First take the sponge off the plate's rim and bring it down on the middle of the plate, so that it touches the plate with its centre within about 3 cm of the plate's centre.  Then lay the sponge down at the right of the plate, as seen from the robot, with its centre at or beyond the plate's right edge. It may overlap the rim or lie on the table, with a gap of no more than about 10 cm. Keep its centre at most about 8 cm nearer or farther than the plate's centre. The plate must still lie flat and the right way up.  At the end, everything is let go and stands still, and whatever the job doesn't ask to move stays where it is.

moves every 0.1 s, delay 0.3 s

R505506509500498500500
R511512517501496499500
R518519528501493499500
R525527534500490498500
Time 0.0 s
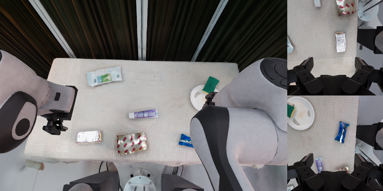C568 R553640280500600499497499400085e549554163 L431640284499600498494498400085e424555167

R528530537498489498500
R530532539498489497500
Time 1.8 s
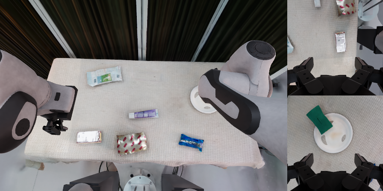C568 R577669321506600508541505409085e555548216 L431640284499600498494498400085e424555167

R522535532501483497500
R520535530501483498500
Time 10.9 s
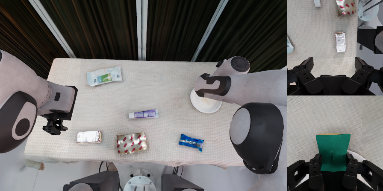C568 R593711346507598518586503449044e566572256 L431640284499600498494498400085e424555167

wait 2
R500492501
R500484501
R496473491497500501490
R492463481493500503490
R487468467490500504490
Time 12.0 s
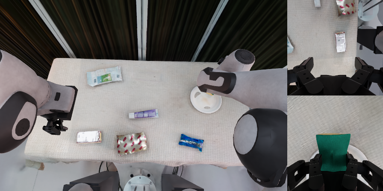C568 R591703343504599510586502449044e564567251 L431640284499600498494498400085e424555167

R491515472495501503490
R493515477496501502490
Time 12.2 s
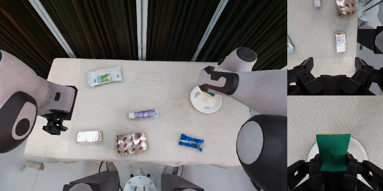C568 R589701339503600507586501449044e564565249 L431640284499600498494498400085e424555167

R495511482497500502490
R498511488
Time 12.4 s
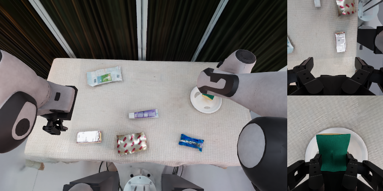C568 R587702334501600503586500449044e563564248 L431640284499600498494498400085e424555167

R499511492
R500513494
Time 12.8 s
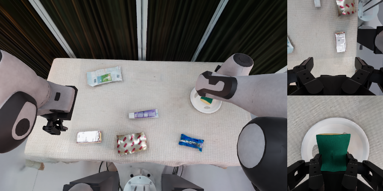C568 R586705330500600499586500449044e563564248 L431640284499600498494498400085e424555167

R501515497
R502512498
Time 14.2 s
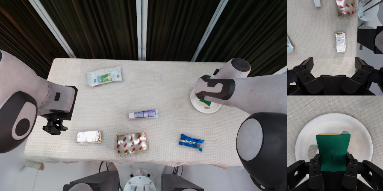C568 R586710329499600499586500449044e564566250 L431640284499600498494498400085e424555167

hold
hold
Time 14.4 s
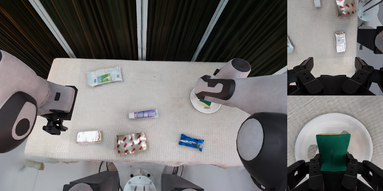C568 R586710329499600500586500449044e565566250 L431640284499600498494498400085e424555167

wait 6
R500502500
R500505500
R500506500
R500509500
R500512500
R500513500
R500515500
R500517500
R501516501
R501513501
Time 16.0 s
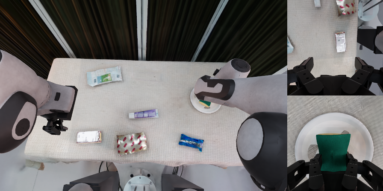C568 R586711329499600500586500449044e565566250 L431640284499600498494498400085e424555167

R501511501
R501508502
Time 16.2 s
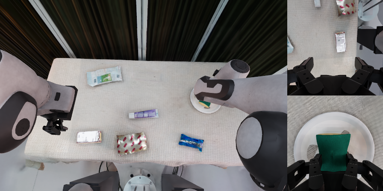C568 R586712328499600500586500449044e565567251 L431640284499600498494498400085e424555167

R501508502
R501508502
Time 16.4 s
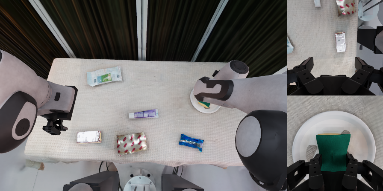C568 R585713328499600500586500449044e565567251 L431640284499600498494498400085e424555167

R501508502
R501507502
R500500500
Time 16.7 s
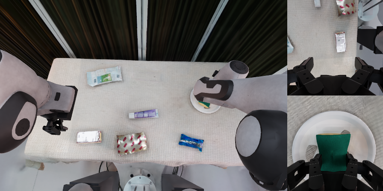C568 R585713328499600500586500449044e565567252 L431640284499600498494498400085e424555167

hold
hold
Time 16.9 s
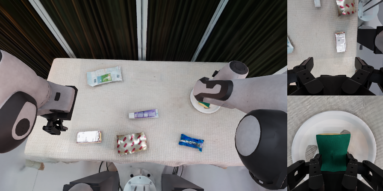C568 R585714328499600500586500449044e565568252 L431640284499600498494498400085e424555167

hold
R501488500
R502477500
R518464500
R534452500
R546455498
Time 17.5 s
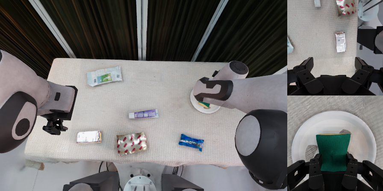C568 R586713328499600500586500449044e565567252 L431640284499600498494498400085e424555167

R553463497
R550475496
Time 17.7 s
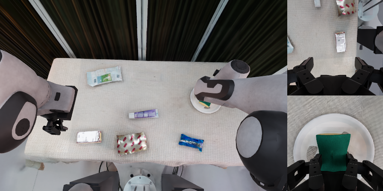C568 R587711329500600501586501449044e565566250 L431640284499600498494498400085e424555167

R546488497
R544496498
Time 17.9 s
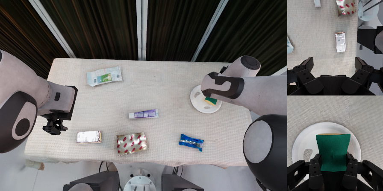C568 R594705330500600501586501449044e567564248 L431640284499600498494498400085e424555167

R542501500
R540510502
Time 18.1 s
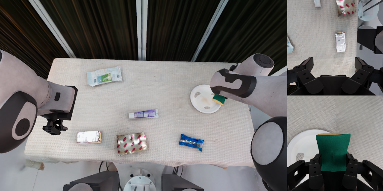C568 R603702329500600501586501449044e569564246 L431640284499600498494498400085e424555167

R536516503
R530518503
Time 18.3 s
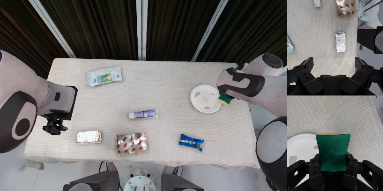C568 R609701328500600502586501449044e571564246 L431640284499600498494498400085e424555167

R524516504
R518511504
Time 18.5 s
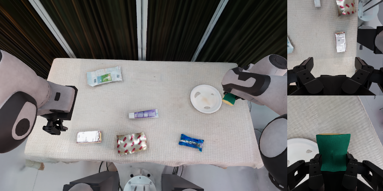C568 R615702328500600501586500449044e574566247 L431640284499600498494498400085e424555167

R512509505
R508507504
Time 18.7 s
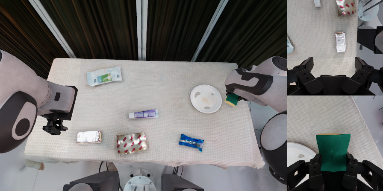C568 R620706328500600501586500449044e576569249 L431640284499600498494498400085e424555167

R505506504
R505506504
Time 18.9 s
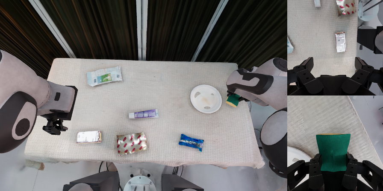C568 R622708328500600500586500449044e578570250 L431640284499600498494498400085e424555167

R505506504
R505506504
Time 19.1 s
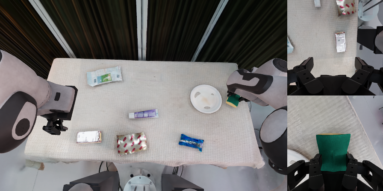C568 R623710328499600500586500449044e579572251 L431640284499600498494498400085e424555167

R506506504
R505503504
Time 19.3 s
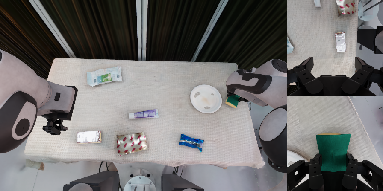C568 R623712328499600499586500449044e579573252 L431640284499600498494498400085e424555167

R505500504
R505499503
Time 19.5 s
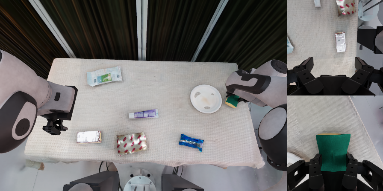C568 R623713328499600499586500449044e580574253 L431640284499600498494498400085e424555167

R505498503
R504499503
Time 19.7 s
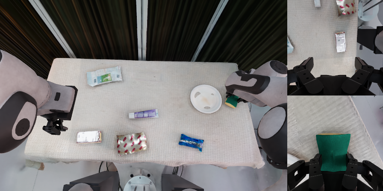C568 R623714328499600499586500449044e580574253 L431640284499600498494498400085e424555167

R503499502
hold
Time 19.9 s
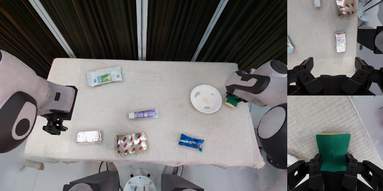C568 R623714329499600499586500449044e580574253 L431640284499600498494498400085e424555167

hold
hold
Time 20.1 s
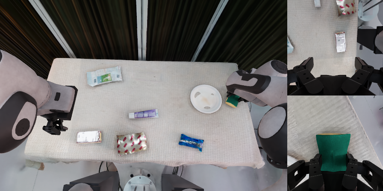C568 R624714329499600500586500449044e580575253 L431640284499600498494498400085e424555167

hold
hold
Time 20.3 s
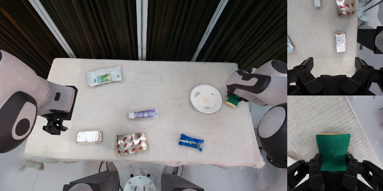C568 R624714329499600500586500449044e580575253 L431640284499600498494498400085e424555167

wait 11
R499499500500500499540
R499499500500500499540
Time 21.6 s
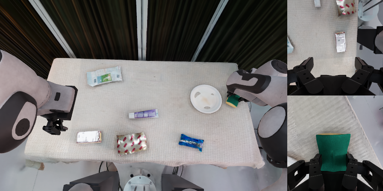C568 R624714329499600500586500449044e580575253 L431640284499600498494498400085e424555167

R499499500500500499540
R499499500500500499534
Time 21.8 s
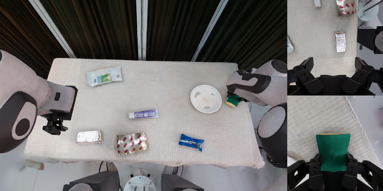C568 R624714329499600500586500449044e580575253 L431640284499600498494498400085e424555167

R499499500500500499521
R500499500500500500509
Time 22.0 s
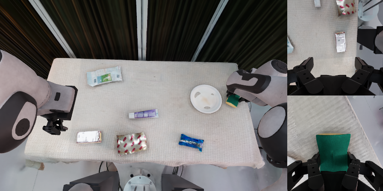C568 R624714329499600500586500449058e580575253 L431640284499600498494498400085e424555167

R500499499
hold
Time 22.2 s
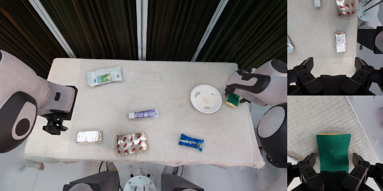C568 R624714329499600499586500449076e580575253 L431640284499600498494498400085e424555167

hold
hold
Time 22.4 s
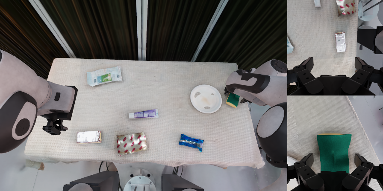C568 R624714329500600499586500449085e580575253 L431640284499600498494498400085e424555167

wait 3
R500490499
R500480499
R500463499
R499449498
R499440497
R499436496
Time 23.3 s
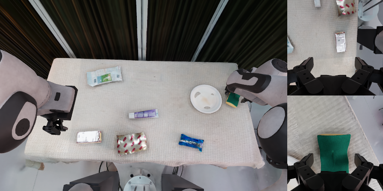C568 R624711330500600500586500449085e579574253 L431640284499600498494498400085e424555167

R498445494
R498456493
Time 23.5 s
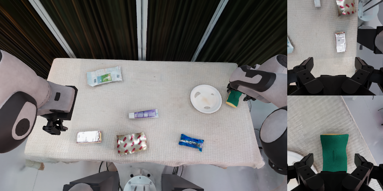C568 R625704330499600500586500449085e578571250 L431640284499600498494498400085e424555167

R498476493
R499491493
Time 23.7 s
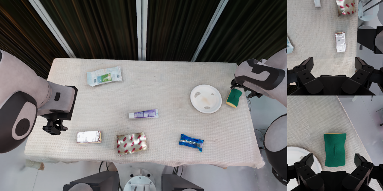C568 R625695331499600500586501449085e576566246 L431640284499600498494498400085e424555167

R499502493
R500505494
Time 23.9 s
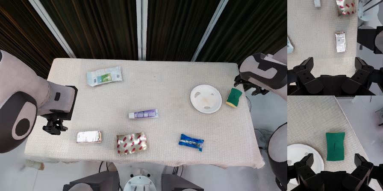C568 R624687331499600501586501449085e574563243 L431640284499600498494498400085e424555167

R500505495
R501504496
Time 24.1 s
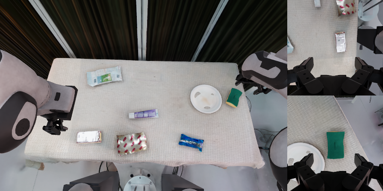C568 R624685331499600501586501449085e574562242 L431640284499600498494498400085e424555167

R502503497
R502502498
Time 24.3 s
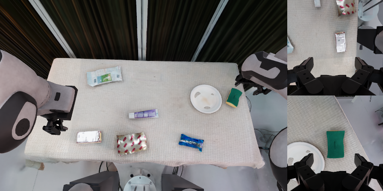C568 R624685330499600500586501449085e574562241 L431640284499600498494498400085e424555167

R502501499
R502500500
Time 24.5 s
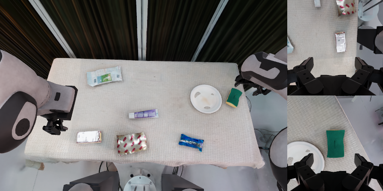C568 R624686330499600500586501449085e574562241 L431640284499600498494498400085e424555167

R502500500
hold
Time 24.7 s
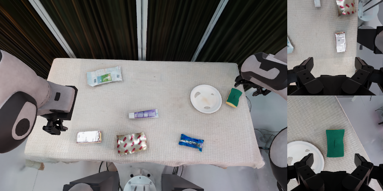C568 R624686329498600499586501449085e574562241 L431640284499600498494498400085e424555167

hold
hold
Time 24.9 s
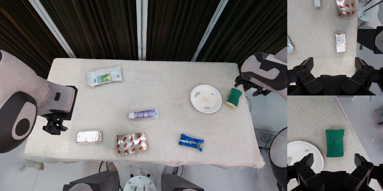C568 R624686329499600499586501449085e574562241 L431640284499600498494498400085e424555167

hold
hold
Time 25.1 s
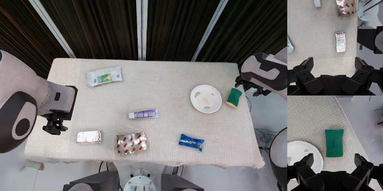C568 R624686329499600499586500449085e574562241 L431640284499600498494498400085e424555167

hold
hold
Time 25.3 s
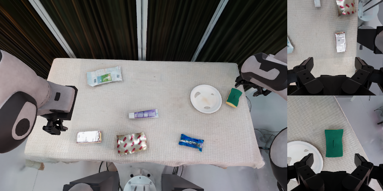C568 R624686329499600499586500449085e574562241 L431640284499600498494498400085e424555167

hold
hold
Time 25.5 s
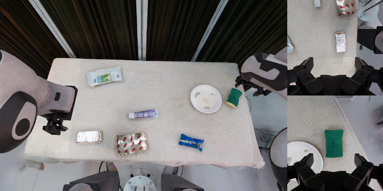C568 R624686329499600499586500449085e574562241 L431640284499600498494498400085e424555167

hold
hold
